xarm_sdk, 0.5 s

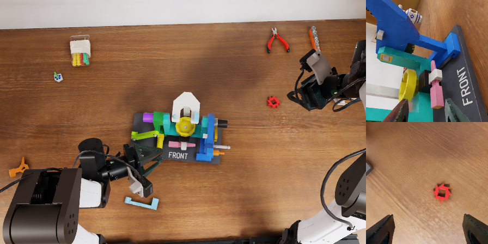R 402 -302 166, 37 45 -82, 63 -76 -14, 63. L 256 87 84, 31 -93 -20, -42 6 -91, 34. Camera 33 35 906, 36 -2 -93, -4 -100 1
right.set_servo_cartesian([401.7, -301.6, 165.5, -170.5, -34.2, 34.2])
right.set_gripper_position(566)
left.set_servo_cartesian([255.5, 86.6, 83.6, -102.7, -21.9, -156.9])
left.set_gripper_position(304)

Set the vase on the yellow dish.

right.set_servo_cartesian([419.1, -377.3, 179.5, -175.1, -30.9, 19.6])
right.set_gripper_position(575)
left.set_servo_cartesian([255.6, 86.6, 83.7, -102.7, -21.8, -157.0])
left.set_gripper_position(311)
